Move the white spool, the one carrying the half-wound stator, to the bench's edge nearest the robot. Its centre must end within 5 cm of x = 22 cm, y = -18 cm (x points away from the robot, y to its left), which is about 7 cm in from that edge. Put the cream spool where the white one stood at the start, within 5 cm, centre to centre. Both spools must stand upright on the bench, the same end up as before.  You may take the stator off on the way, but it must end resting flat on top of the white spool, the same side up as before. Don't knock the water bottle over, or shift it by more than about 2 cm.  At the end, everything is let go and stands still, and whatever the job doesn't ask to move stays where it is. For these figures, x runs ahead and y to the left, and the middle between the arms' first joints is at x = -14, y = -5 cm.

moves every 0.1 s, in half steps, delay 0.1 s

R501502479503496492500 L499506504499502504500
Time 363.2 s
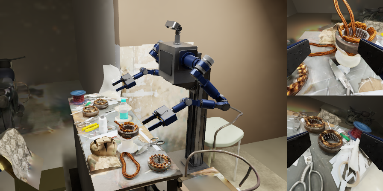C520 R434685797413538470458474587087e562667857 L502684606414538466463499593086e636669657

R503506456505492485500 L497514508498504506500
R505506434510488478495 L498520512499504508500
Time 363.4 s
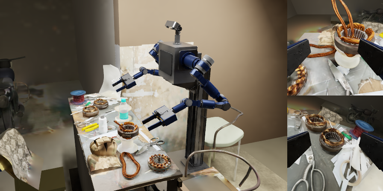C520 R434686793416544468454474585087e557670855 L502685608412535468465500594086e637668658

R505506417511486474495 L499524515498506510500
R504504412511486474494e393552408 L498530516496508511500
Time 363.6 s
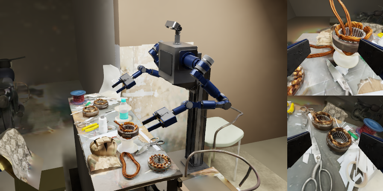C520 R435687784422553466448476582083e548675848 L502687609410531470468499595086e639667660

R504504412513486471495 L498532518495508513500
R511502410511484470494 L498536518496508516500
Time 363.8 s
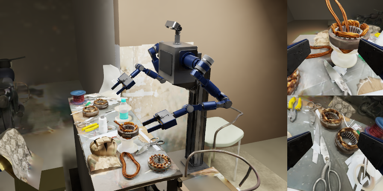C520 R436688774431563465440478577079e536679837 L501691612407526472471499596086e639666662

R516504414510484472500 L498538518496508516500
R524506415513486471495 L498546516496508516500
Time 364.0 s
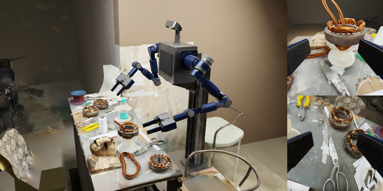C520 R438689765441572463434482573076e525681826 L501695614405520475475499597086e639666664

R527502420512486472500 L496552516496510516500
R537502422512484472495 L497552509495508513500
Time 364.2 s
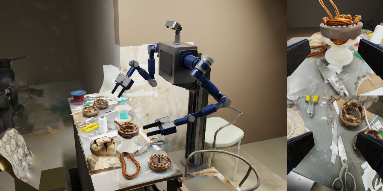C520 R441690756451579464428486568073e517679816 L501701616403514479479499598086e637667665

R542504426513484471495 L495550507497506509500
R543506428512486472495 L495542502499504508500
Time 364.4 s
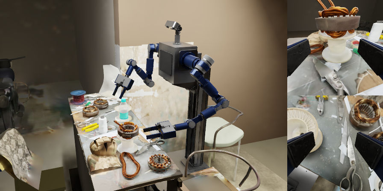C520 R444690749459584464424490564071e512677809 L501705617402510481481500598086e635668665

R539504433511488474500 L497536501500502506500
R530504451509490480500 L498524499498502506500
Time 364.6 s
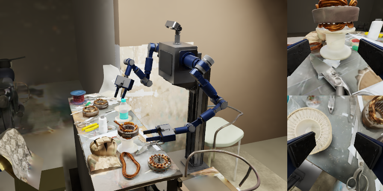C520 R449691741470589466420495560068e507674801 L501709618402507483483500598086e632669664

R520502467505492485500 L496518499
R511502487503496492500 L496510499
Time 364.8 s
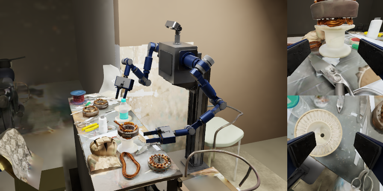C520 R452691736479592468417500556067e504671795 L501712618402505484484501599086e631670663

L499502497
R501502504 L499502496
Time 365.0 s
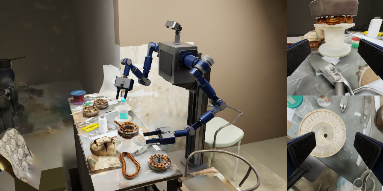C520 R452690735479592468417501556067e503670794 L501712619401505484484501599086e630671663

R501502504 L499502496
R501502504 L497502497
L497504497
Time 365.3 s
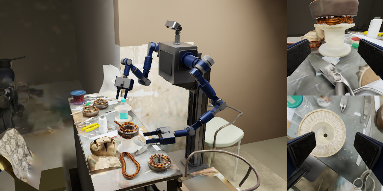C520 R452690735479592468417501556067e503670794 L501712618402505484484501599086e630671663

hold
hold
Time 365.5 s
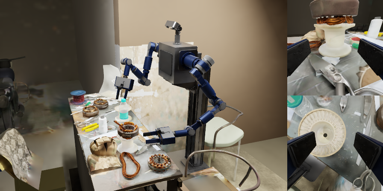C520 R452691735479592468417501556067e503671794 L500712618402505483483501599086e630671663

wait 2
R494516500 L476502496
R487530500 L450504492
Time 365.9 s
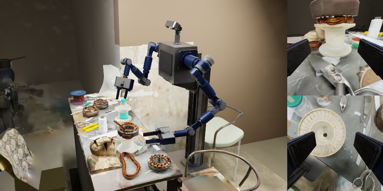C520 R452691735479592468417501556067e503671794 L500712618402505483483501599086e629671663

R485538499502502501500 L436504489501500503500
R484544496 L429506489
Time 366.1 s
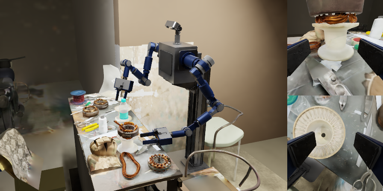C520 R450696735479593469417500556067e505672796 L492713616402505483483500599086e623674661

R487542495 L436502489
R490536492 L444500490
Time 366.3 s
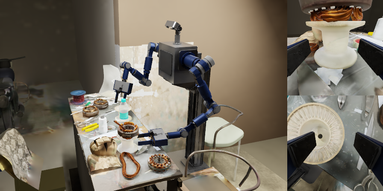C520 R449700734479593469417500556067e506672797 L485713615402505483483500599086e618677660

R491534490 L446500491
R493532489 L448500490
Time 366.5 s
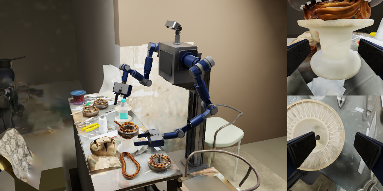C520 R448704733479593469417500557067e507673797 L479714614402505483483500599086e613678658

R495528492 L452500491
R495526492 L456500492
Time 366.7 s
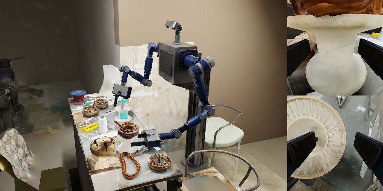C520 R447707732479593469418500557067e507673797 L474714613402505483483500599086e609679657

R497514497500500500460 L476500496500500500460
R500502500500500500460 L494498500500500500460
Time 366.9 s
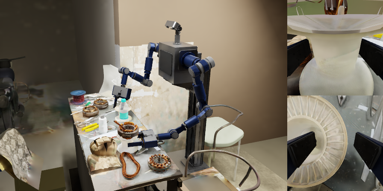C520 R447709732479593469418500557044e508673798 L471714613402505483483500599075e606680657

R500500500500500500460 L500500500500500500460
R500500500500500500461 L500500500500500500460
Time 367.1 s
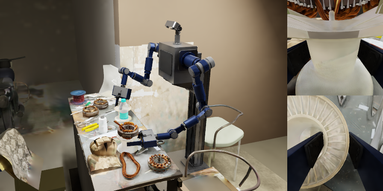C520 R447709732479593469417500556039e508673798 L471714613402505483483500599075e606680657

R500500500500500500461 L500500500500500500460
R500500500500500500461
